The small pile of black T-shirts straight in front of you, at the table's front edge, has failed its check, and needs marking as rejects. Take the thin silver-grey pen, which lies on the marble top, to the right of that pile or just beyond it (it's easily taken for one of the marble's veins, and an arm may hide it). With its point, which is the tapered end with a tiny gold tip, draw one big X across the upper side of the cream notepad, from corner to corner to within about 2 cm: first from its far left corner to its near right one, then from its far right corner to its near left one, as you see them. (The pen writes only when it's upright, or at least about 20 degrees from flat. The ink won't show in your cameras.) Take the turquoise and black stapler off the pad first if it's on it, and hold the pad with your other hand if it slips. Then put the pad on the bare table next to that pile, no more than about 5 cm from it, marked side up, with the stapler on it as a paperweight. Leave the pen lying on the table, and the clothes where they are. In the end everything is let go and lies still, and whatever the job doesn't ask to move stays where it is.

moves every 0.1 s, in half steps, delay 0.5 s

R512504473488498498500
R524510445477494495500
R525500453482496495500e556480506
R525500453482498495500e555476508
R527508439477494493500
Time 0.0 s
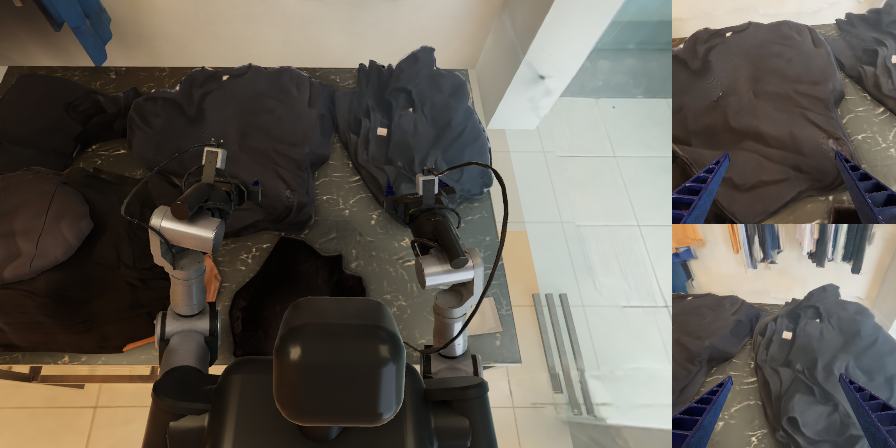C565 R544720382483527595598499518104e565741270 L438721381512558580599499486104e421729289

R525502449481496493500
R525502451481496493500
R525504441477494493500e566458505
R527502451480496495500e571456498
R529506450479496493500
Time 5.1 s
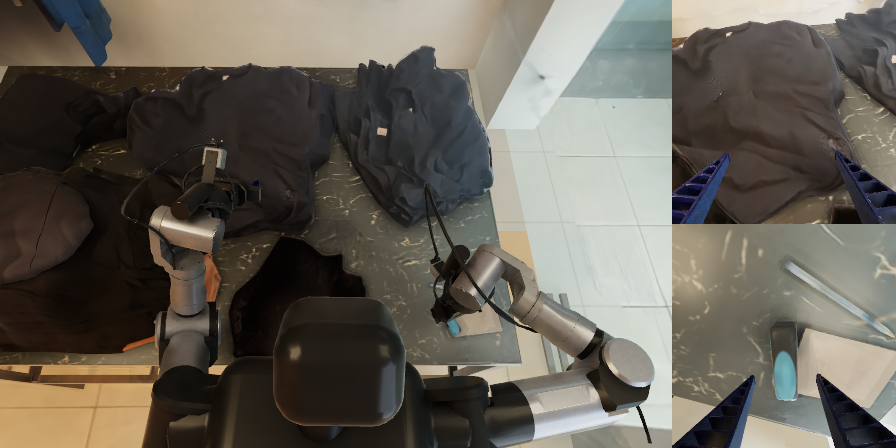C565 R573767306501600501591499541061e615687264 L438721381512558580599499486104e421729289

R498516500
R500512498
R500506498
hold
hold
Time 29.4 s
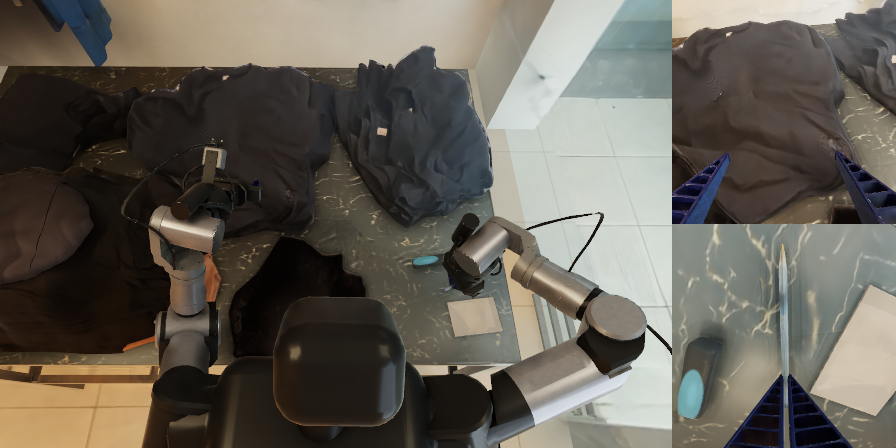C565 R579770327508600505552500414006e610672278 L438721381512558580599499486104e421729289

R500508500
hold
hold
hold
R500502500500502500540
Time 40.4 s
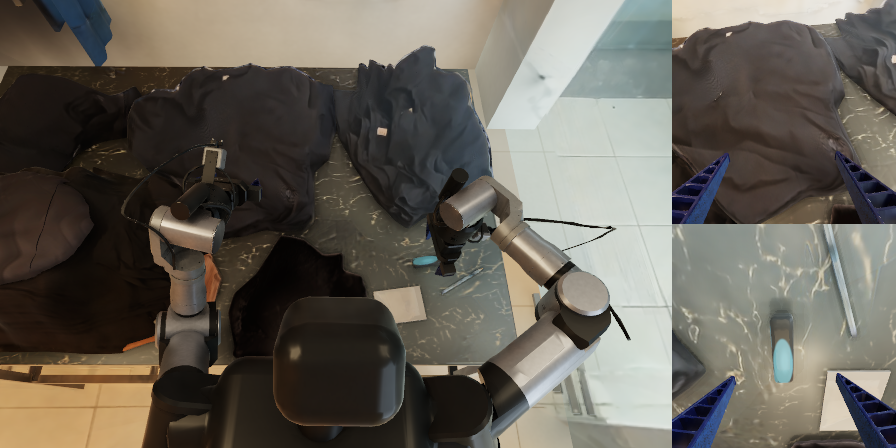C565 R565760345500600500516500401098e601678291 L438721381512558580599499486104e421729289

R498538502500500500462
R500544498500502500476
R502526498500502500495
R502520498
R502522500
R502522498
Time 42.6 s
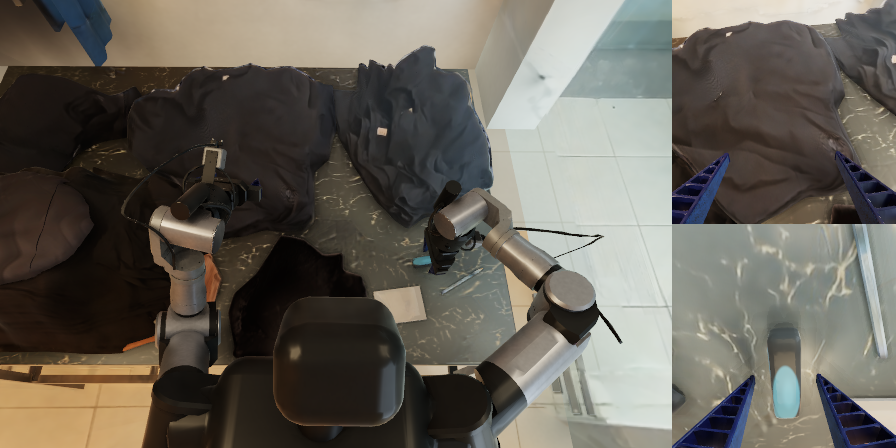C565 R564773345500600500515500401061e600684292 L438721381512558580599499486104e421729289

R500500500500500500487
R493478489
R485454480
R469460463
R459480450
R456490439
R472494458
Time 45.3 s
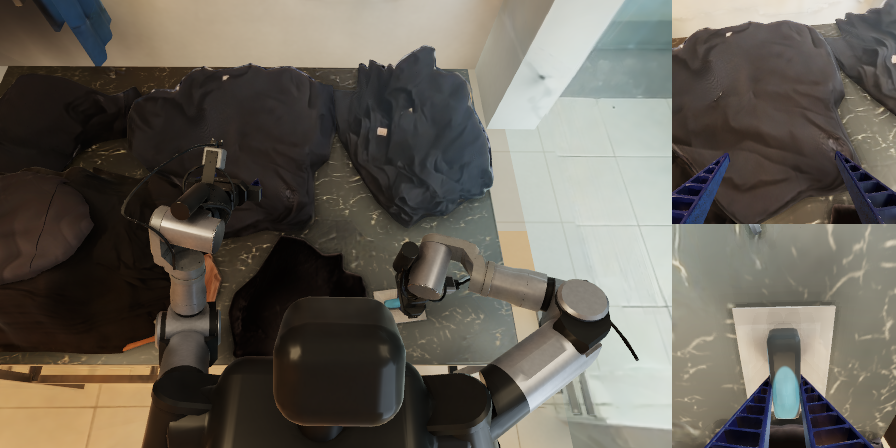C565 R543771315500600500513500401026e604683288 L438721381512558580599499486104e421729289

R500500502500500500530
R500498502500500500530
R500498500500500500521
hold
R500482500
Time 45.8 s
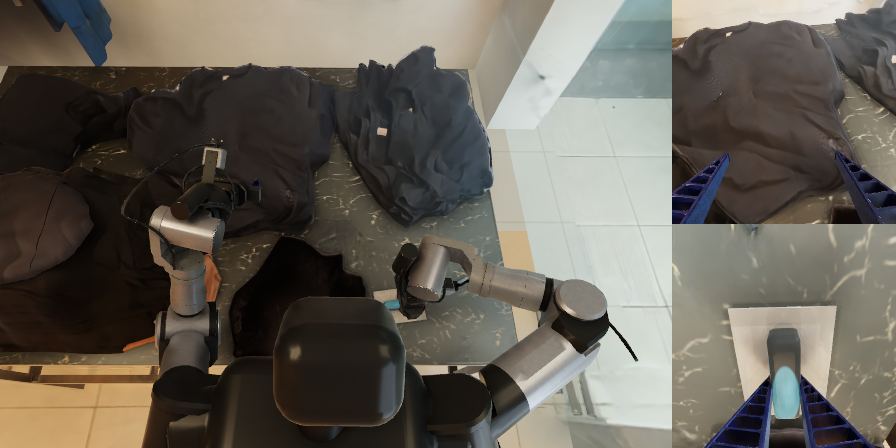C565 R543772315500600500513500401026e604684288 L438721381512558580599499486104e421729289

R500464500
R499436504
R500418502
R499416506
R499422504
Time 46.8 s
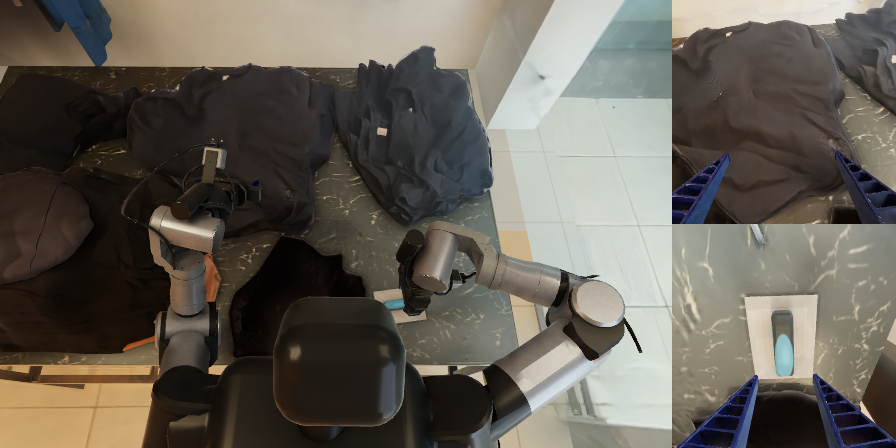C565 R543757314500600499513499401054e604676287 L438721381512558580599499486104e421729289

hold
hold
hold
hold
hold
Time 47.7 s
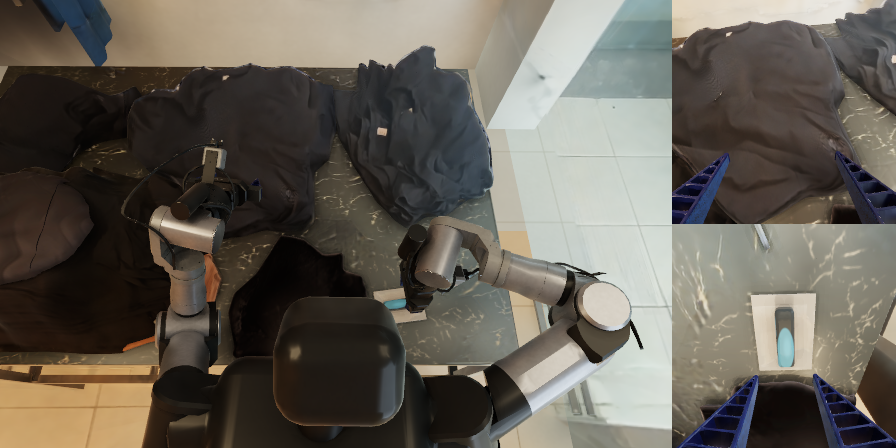C565 R543751315500600500513500401054e605673286 L438721381512558580599499486104e421729289

done
